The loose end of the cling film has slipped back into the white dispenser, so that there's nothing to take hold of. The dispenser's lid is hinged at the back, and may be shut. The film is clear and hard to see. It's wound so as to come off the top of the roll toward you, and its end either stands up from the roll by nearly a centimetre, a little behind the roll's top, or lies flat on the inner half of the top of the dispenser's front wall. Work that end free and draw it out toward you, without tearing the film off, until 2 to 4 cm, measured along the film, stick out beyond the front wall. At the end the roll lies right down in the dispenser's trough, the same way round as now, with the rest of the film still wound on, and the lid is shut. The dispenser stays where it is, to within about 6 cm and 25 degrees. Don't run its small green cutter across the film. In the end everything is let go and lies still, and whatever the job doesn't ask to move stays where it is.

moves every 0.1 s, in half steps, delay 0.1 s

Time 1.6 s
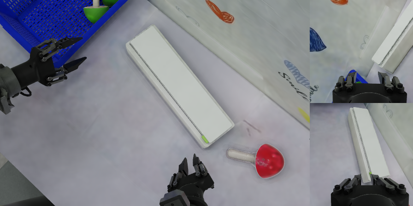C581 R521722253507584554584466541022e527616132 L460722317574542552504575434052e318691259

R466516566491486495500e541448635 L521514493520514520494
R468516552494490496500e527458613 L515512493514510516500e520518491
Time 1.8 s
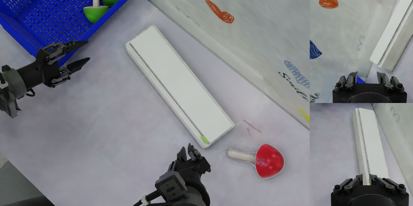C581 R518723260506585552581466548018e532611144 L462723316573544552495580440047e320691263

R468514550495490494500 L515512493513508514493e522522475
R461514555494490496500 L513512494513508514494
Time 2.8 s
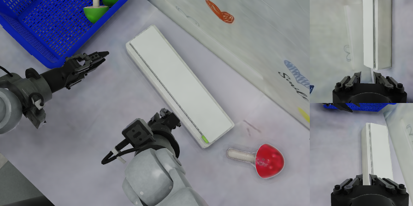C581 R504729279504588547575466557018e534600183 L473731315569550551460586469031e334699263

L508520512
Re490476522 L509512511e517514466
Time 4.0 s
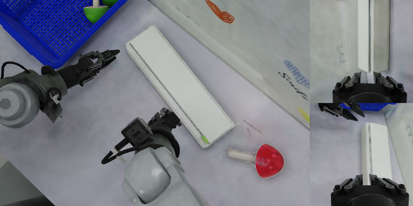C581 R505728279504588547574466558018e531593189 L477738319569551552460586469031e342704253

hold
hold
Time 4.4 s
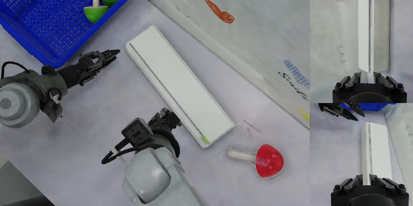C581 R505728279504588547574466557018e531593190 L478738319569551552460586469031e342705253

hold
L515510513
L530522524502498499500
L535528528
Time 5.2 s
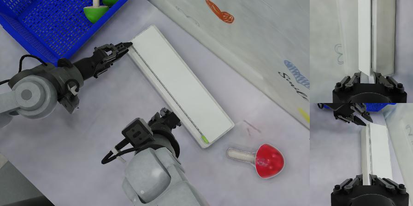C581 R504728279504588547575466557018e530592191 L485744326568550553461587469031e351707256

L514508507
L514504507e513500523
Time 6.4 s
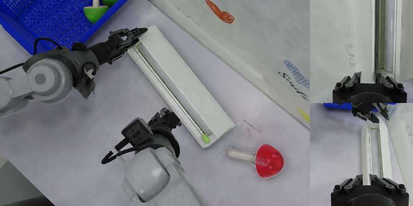C581 R505728279504588547574466557018e529590192 L496735333568550553461587469031e361707266

L541482532
L536496526
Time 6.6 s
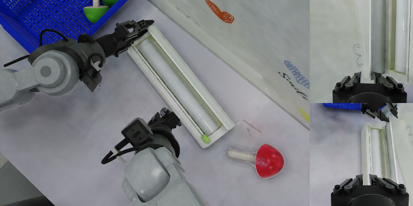C581 R505728279504588547574466557018e529590192 L500731337569550553461587470031e365706269

L532504523
L501502508e501492522
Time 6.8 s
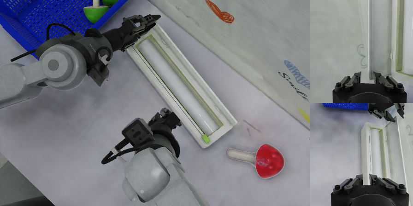C581 R505728279504588547574466557018e529590192 L503731339569550553461587470031e369706271

L475492494e472494515
R513510514 L451482478
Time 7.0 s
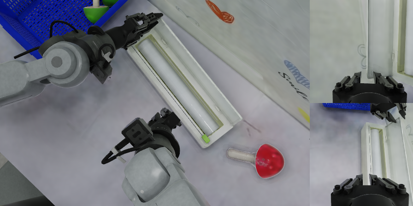C581 R505728279504588547574466557018e529590193 L502730340568550553461587469031e367705273

R524520529 L441478467
R531526534 L435476468
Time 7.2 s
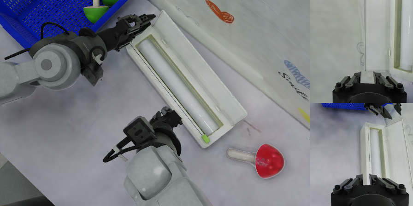C581 R506729281504588547574466557018e529591194 L498729338568550553460587469031e363705272

R531530539 L432478471
R534532542 L430480472
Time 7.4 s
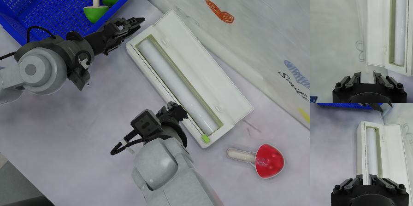C581 R509732284504588547574466557018e529593196 L492727335568550553460587469031e357705271

R537534543 L430482472e437494463
R524524529 L456486480e464500464
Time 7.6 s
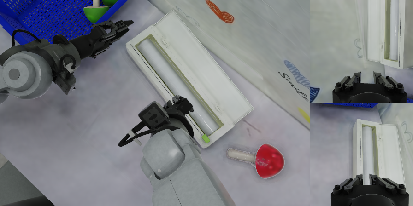C581 R513735288504588547574466557018e529595200 L485725332568550553460587469031e350704269

R520520524 L455488483
R519520527 L446488483
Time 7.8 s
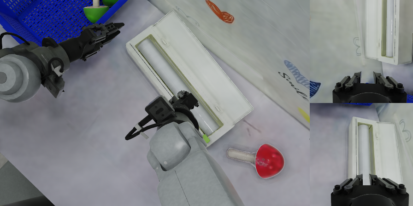C581 R515737292504588547574466557018e529597202 L479723330568550553461587469031e344703265

R523520527 L442490483
R519518522 L453490484
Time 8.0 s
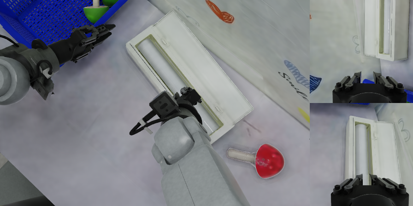C581 R518739294504588547574466557018e529599204 L473723329568550553460587469031e339702263

R510512513 L474492490e480496474
R502506505 L478494490e486498473
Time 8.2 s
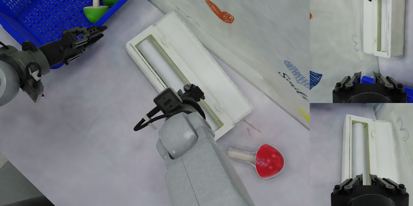C581 R519740296504588547574466557018e529600205 L471722328568550553460587469031e336701262

L476494491
L476496491
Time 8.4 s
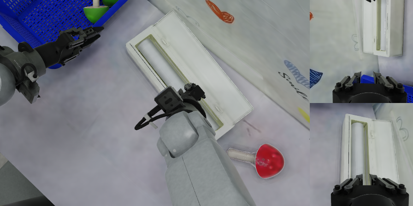C581 R519740296504588547574466557018e529600206 L468721327568550553461587469031e334700259

L481496493
L484496494
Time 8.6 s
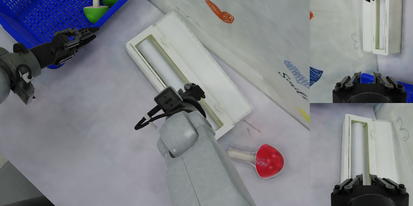C581 R519740296504588547574466557018e529600206 L466721327568550553461587469031e333700259

L486496493
L486496493e490498487
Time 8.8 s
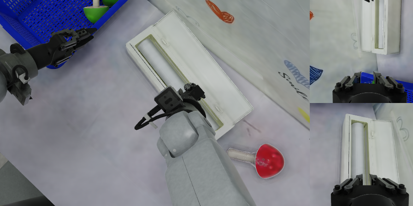C581 R519740296504588547574466557018e529600206 L465721326568550553461587469031e331699258

L486498493e491498484
L488496497
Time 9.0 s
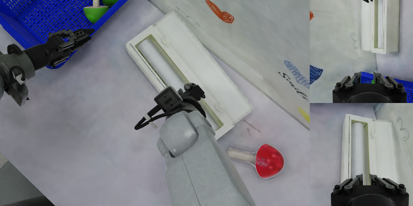C581 R519740296504588547574466557018e529600206 L464721326568550553460587469031e330699257

L494498496
hold
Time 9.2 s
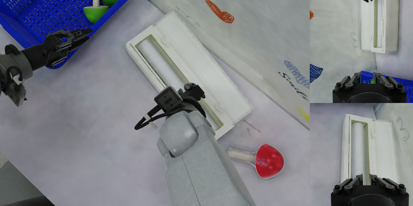C581 R519740296504588547574466557018e529600206 L463720326568550553461587469031e330698256

hold
hold
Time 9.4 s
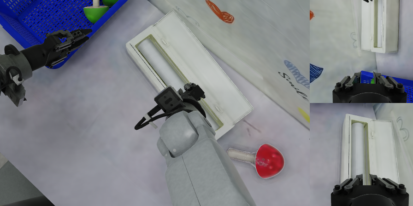C581 R519740296504588547574466557018e529601206 L463720326568550553461587469031e329698256

R504518509499498498500
R507536516
R504536514
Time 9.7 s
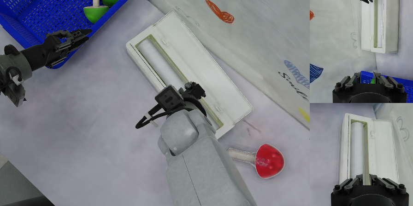C581 R520742297505588547574465558018e528602207 L462720325568550553461587469031e329698256

R501528508
R501520508
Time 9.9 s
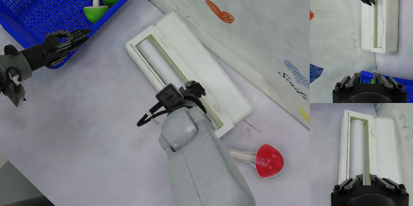C581 R520746299505588547574465558018e528605209 L462720325568550553461587469031e329698256

R502518505
R502518505
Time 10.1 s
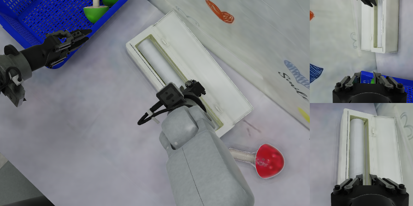C581 R520747299505588547574465558018e528606210 L462720325568550553461587469031e329698256

R502518505
R502510504
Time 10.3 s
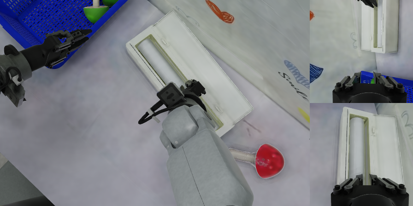C581 R521749300505588547574465558018e528607211 L462720325568550553461587469031e329698256

R500504500
R500500500500500500482
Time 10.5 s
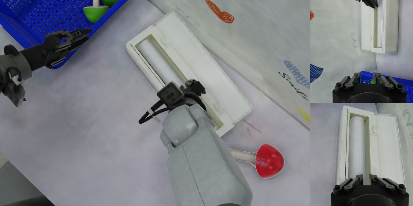C581 R521750300505588547574465558018e528608212 L462720325568550553461587469031e329698256

R500500500500500500482
R500500500500500500491
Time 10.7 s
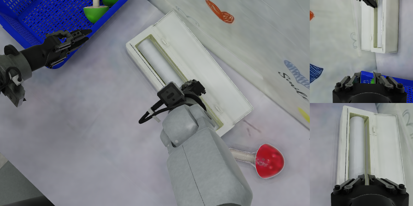C581 R521750300505588547574465558005e528608212 L462720325568550553461587469031e329698256

hold
hold
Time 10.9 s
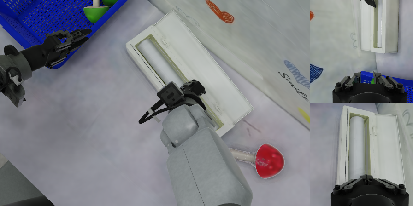C581 R520750300504588547574465558000e528608212 L462720325568550553461587469031e329698256

hold
R497492499
R494484496
R489482490
R487482486503502497500
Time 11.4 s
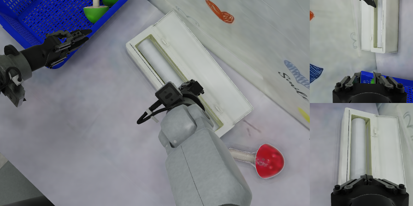C581 R519749300504588547573466559000e528607211 L462720325568550553461587469031e329698256

R482486480504502494500
R474490477504500494500
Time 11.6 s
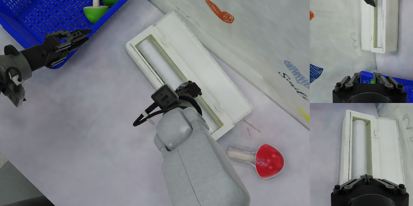C581 R518747299506587548573463558000e528606211 L462720325568550553461587469031e329698256

R472494473508500490500e510508482
R474498472511500486500e512518483
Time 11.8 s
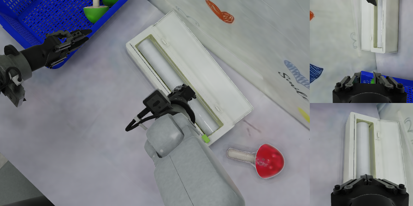C581 R515746297509586550571459557000e528606210 L462720325568550553461587469031e329698256

R465506467509500487500
R465508467509500487500
